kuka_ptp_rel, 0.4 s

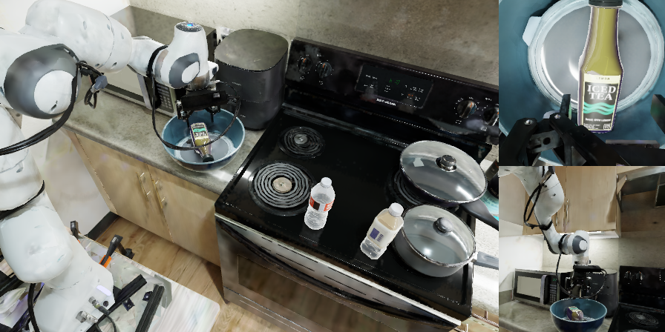R joints -25 8 19 -121 0 131 -47, 569 -53 119, 3 3 -100, -68 74 1, 78. Camera -129 -550 853, 60 27 -75, 42 -91 1

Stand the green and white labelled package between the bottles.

PTP_REL {A1 0.19, A2 0.06, A3 0.07, A4 -0.26, A5 0.08, A6 0.51, A7 0.10}
